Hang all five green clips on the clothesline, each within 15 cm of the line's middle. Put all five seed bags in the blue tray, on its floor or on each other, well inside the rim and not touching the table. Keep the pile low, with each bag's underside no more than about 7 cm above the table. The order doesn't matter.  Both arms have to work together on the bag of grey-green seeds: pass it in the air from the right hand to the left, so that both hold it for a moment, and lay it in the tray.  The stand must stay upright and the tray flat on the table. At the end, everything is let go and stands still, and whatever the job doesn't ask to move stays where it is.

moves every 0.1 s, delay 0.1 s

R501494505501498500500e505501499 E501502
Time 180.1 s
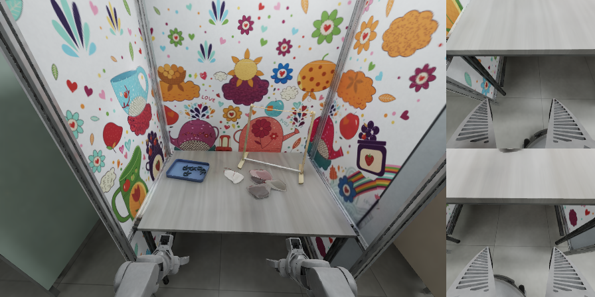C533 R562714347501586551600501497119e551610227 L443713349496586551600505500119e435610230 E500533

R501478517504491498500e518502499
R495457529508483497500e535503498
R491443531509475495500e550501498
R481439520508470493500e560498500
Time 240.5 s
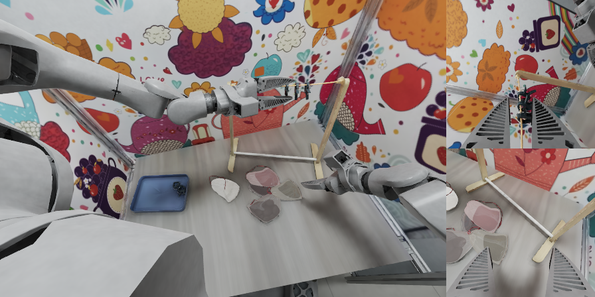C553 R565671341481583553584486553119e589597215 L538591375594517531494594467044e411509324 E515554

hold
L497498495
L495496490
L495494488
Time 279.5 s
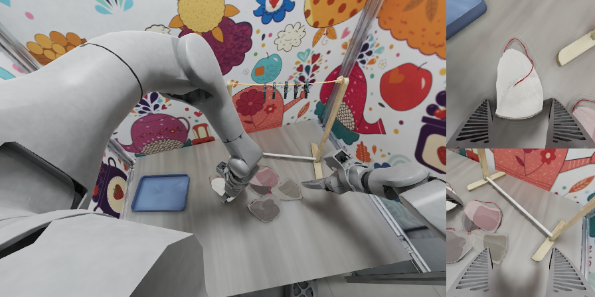C553 R565671341481583553584486553119e589596215 L479703341481597517569500573118e483536329 E515554

L498500499500500501494
L499500498499500500488
L499500499499500500488
L499500499500500500488
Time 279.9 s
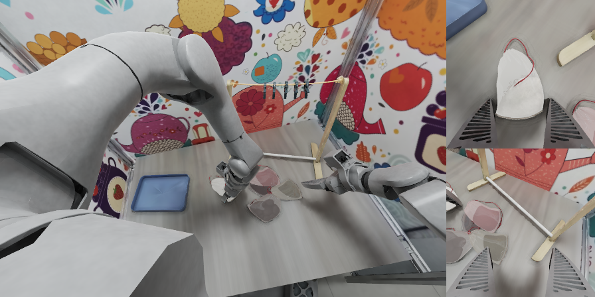C553 R565671341481583553584486553119e589596215 L478703341481597517569501573105e483536329 E515554

L499499501500500500488
L499499501500500500488
L500500500500500500488
L500500499500500500488
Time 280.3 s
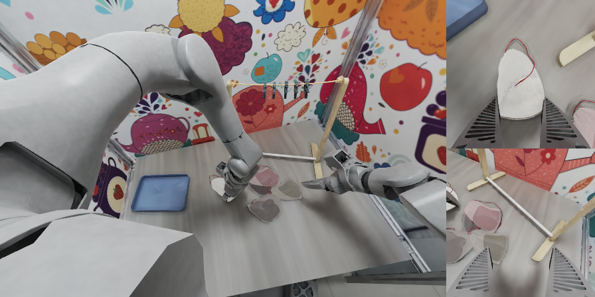C553 R565671341481583553584486553119e589596215 L478703341481597517569501573086e483536329 E515554

L500500499500500500488
L500500499500500500494
L500500499500500500494
L500500499500500500494
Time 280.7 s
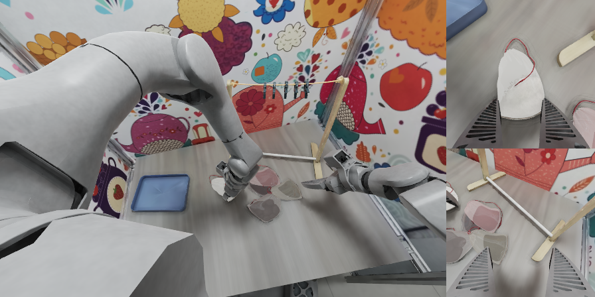C553 R565671341481583553584486553119e589596215 L478703341481597517569501573084e483536329 E515554

L500500499500500500504
L500494499
L500488499
L501484504
L501483506
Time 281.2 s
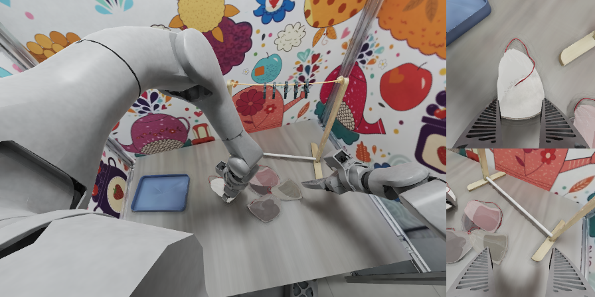C553 R565671341481583553584486553119e589596215 L478700339480597516569502572084e482534329 E515554

L502483506
L502483506e491486505
L502484506e491487505
L499487504
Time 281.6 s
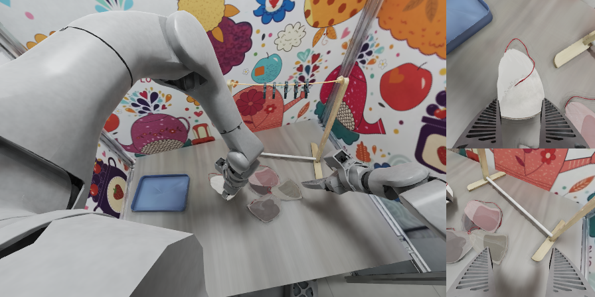C553 R565671341481583553584486553119e589596215 L478694340481597517569501572084e481529331 E515554

L500492503
L500497503
L499499502
L499499502
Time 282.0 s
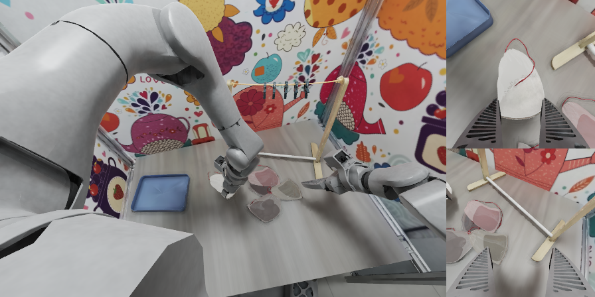C553 R565671341481583553584486553119e589596215 L478692340481597517569501572084e479526331 E515554

L499499502
L499499502
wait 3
L495500505500497500500e496500501
L479501514500489501500e485501506
L457502525500478502500e470503510
L435503531500468502500e456505513
L416505529499461502500e443507512
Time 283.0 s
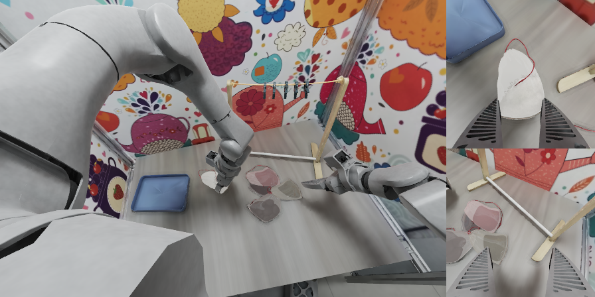C553 R565671341481583553584486553119e589596215 L466692349476596513552502586084e471527334 E515554

L402504523499456501500e434509508
L391503513500453500500e429509502
L387501502500453500500e429509495
L390498492501455499500e432509489
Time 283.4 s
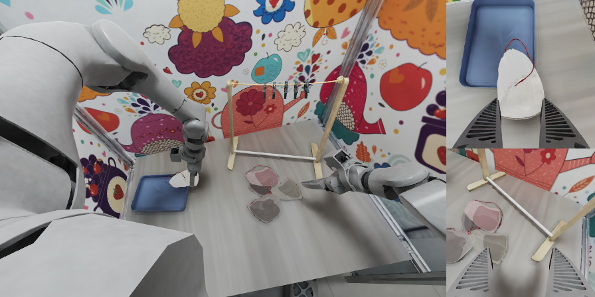C553 R565671341481583553584486553119e589596215 L426692358472596495492503600084e446529337 E515554

L398497483502459499500e438507484
L414496479502466498500e448506482
L434496479502474498500e461505483
L460498485502484499500e476503489
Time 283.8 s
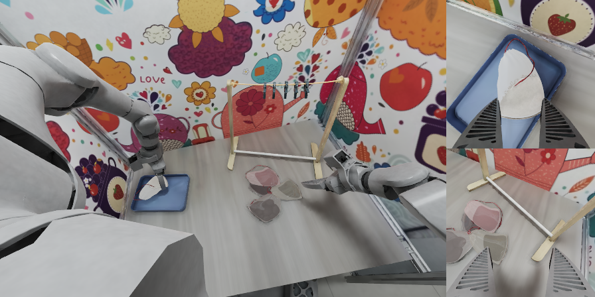C553 R565671341481583553584486553119e589596215 L388690353479596484442501582084e424531332 E515554

L485500492501494500500e490502495
L498501497
hold
hold
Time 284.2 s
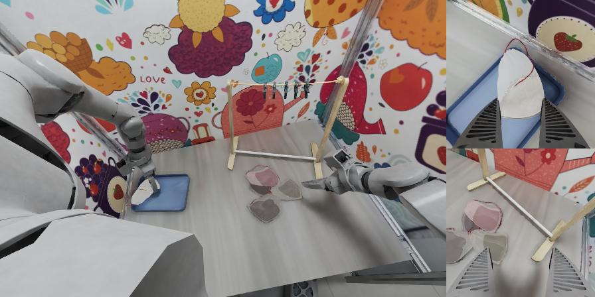C553 R565671341481583553584486553119e589596215 L381690350481597483435501576084e419532330 E515554

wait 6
L500507500
L500512500
L499515500
L500516500
L501511499
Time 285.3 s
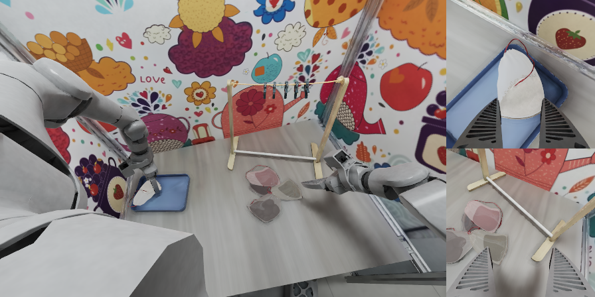C553 R565671341481583553584486553119e589596215 L381694350480597484435500576083e421536330 E515554

L501510498e500513497
L503512499e501516497
L497515493
L498515495
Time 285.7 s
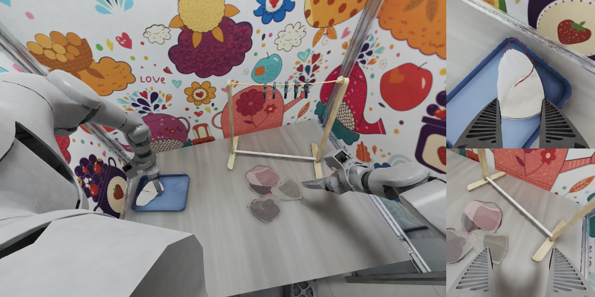C553 R565671341481583553584486553119e589596215 L382699351481597484435499576083e422542329 E515554

L502511497
L502505497
L503501498
L503500499499500499516
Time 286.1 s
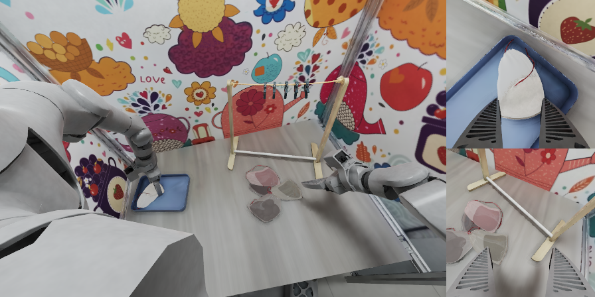C553 R565671341481583553584486553119e589596215 L381702350480597483435500576083e424546329 E515554

L502500499499500499516
L502500499499499499511
hold
hold
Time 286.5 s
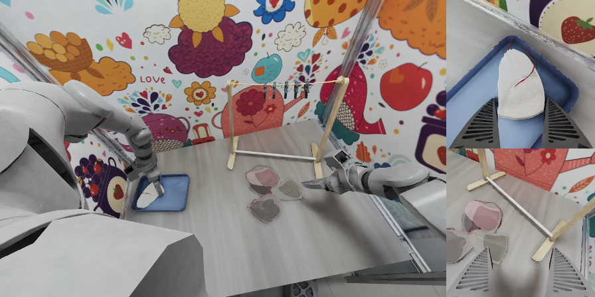C553 R565671341481583553584486553119e589596215 L381702350481597483435501576098e424547329 E515554

hold
hold
L502494501
L503488502
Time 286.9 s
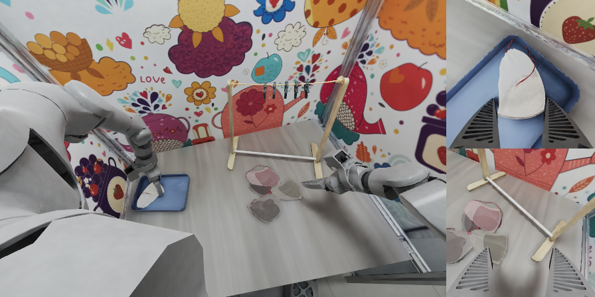C553 R565671341481583553584486553119e589596215 L382702350481597482435501576098e424546329 E515554

L501484504
L499483507
L498483507
L497488506
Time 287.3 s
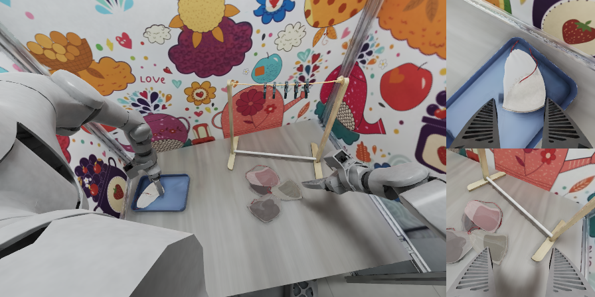C553 R565671341481583553584486553119e589596215 L384697350482597481434503575098e423541330 E515554

L496488505502501501522
L495485503501501502522
L496482504501500501512
L496487505e490487497
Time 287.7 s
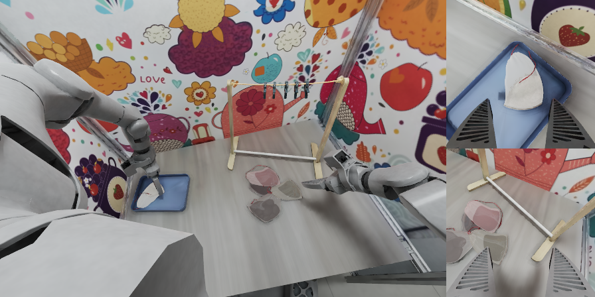C553 R565671341481583553584486553119e589596215 L384692350482597481435502576117e420536330 E515554

L496493504
L496497501
L496498502
L495498503
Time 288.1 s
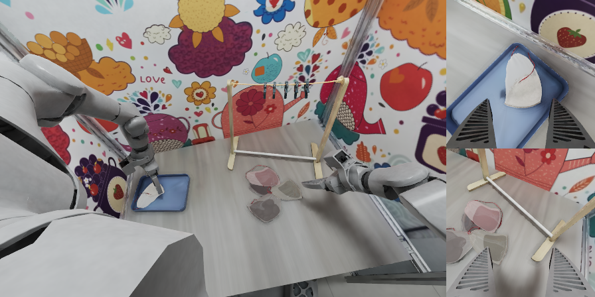C553 R565671341481583553584486553119e589596215 L384690350482597482435502576118e418533329 E515554

L495498503
L497499502
L498499501
hold
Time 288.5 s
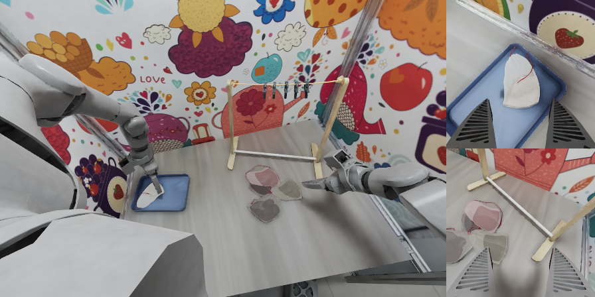C553 R565671341481583553584486553119e589596215 L384690351482597482435501576118e418533329 E515554

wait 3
L512502503501501499500e504499502
L545505510502503497500e513495507
L588507516504507494500e525490512
L615505509504510492500e535485516
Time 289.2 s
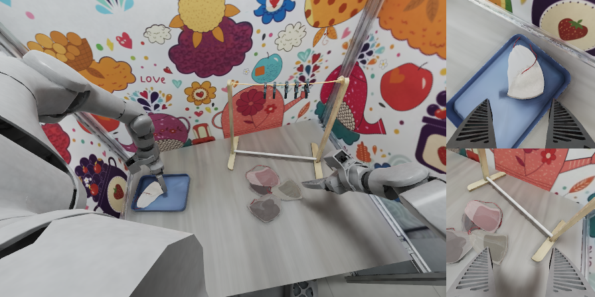C553 R565671341481583553584486553119e589596215 L395691353483598485437501577118e422531331 E515554

L623498494503511493500e543481516
L615490478502511496500e546478514
L595483463500512499500e546477510
L567480456499511502500e542479506
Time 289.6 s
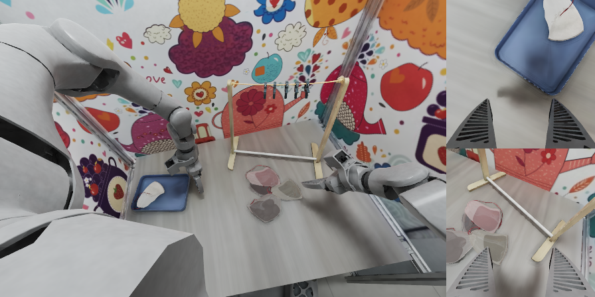C553 R565671341481583553584486553119e589596215 L440690347489599491447502585118e437524336 E515554

L540481461499509504500e534483503
L519487475499506503500e521489501
L507494489500503501500e509495500
L502499497
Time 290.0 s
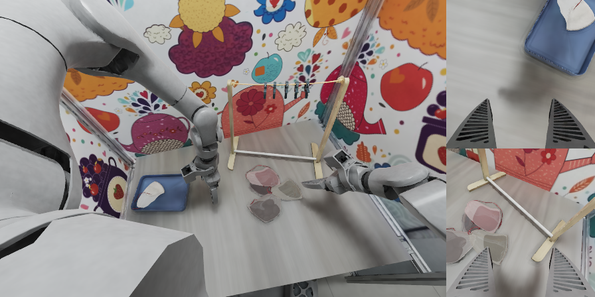C553 R565671341481583553584486553119e589596215 L455684334484598491456501590118e449519337 E515555

L503500500
L502500500
L502500500
L502500500
hold
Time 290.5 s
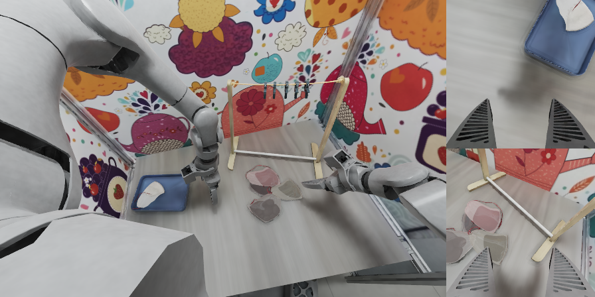C553 R565671341481583553584486553119e589596215 L455684334484598491457501590118e450518337 E515555

L515503499501499499500e507503500
L551511496504498495500e520511500
L591518488506496491500e535521499
L612519472506493490500e544528495
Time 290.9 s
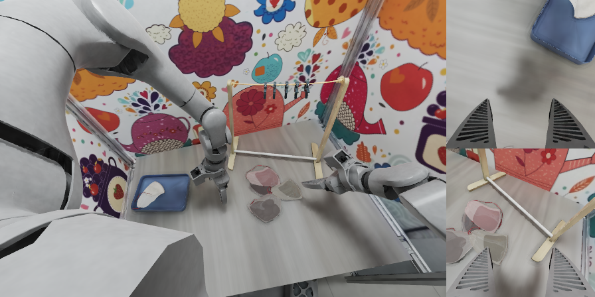C553 R565671341481583553584486553119e589596215 L470686334489599495454499589118e455521337 E515555

L609515457504491492500e546531491
L587510450501492494500e540528489
L553506461500495497500e526519491
L521504481e511510496
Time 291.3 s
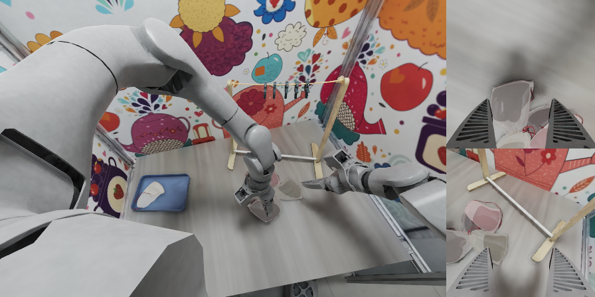C553 R565671341481583553584486553119e589596215 L509690319500600500443500582118e470530335 E515555

L504503494
hold
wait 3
L502506501
L502511502
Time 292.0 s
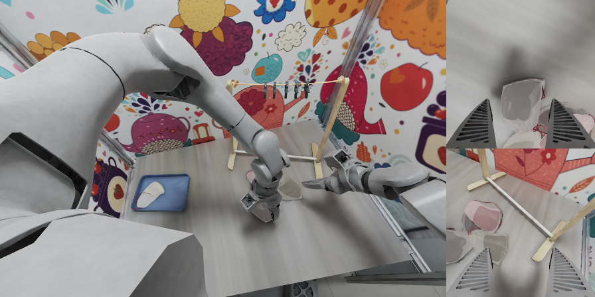C553 R565671341481583553584486553119e589596215 L512691316500600500442500582118e473532334 E515555

L503514499
L502515496
L501510495
L500510495
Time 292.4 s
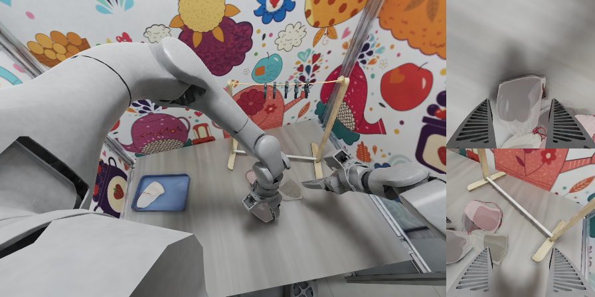C553 R565671341481583553584486553119e589596215 L513696318500600501442499581118e474536332 E515555

L500513495
L499516495
L499515495
L499513494
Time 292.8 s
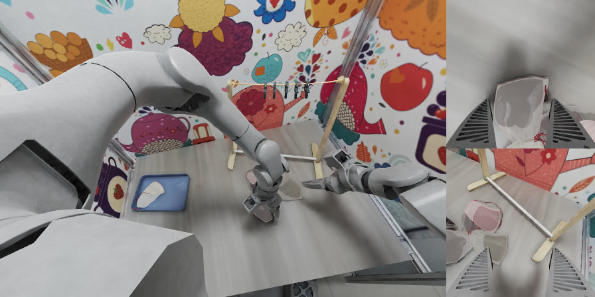C553 R565671341481583553584486553119e589596215 L513701318500600501442499581118e476540331 E515555

L500508494
L500503495
L500501496499502500494
L500500496499502500494
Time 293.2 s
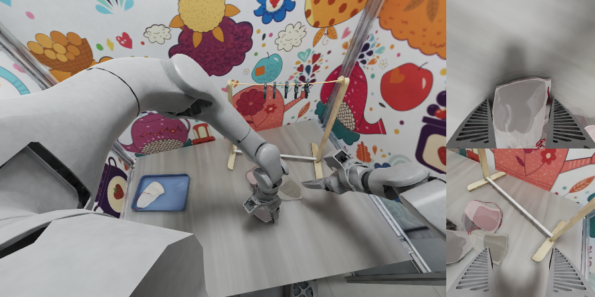C553 R565671341481583553584486553119e589596215 L513704318500600501442499582117e476542330 E515555

L500500496499501499488
L499500496499500499488
L499500498499500500488
L501500499500500500488
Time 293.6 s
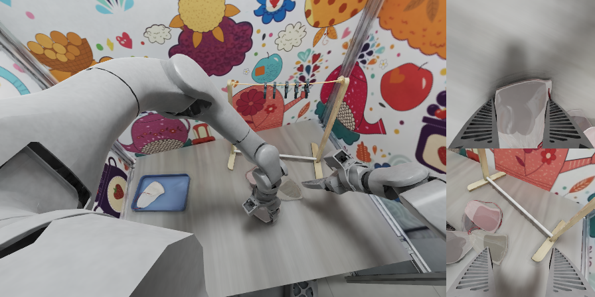C553 R565671341481583553584486553119e589596215 L513704317500600500443500582100e476542330 E515555

L500500499500500500488
L500500499500500500488
L500500499500500500494
L500500499500500500494
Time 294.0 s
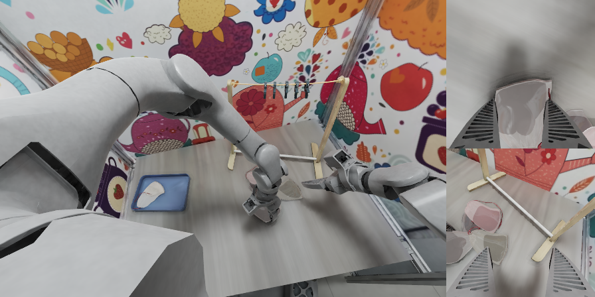C553 R565671341481583553584486553119e589596215 L513704317500600500443500582097e477542330 E515555

L500500499500500500494
L500500499500500500504
L500494499
L500488499
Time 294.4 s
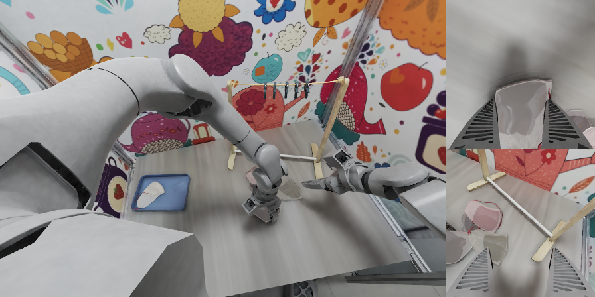C553 R565671341481583553584486553119e589596215 L513704316500600500443501582097e476542330 E515555

L500484503
L499483505
L499483504
L499484504
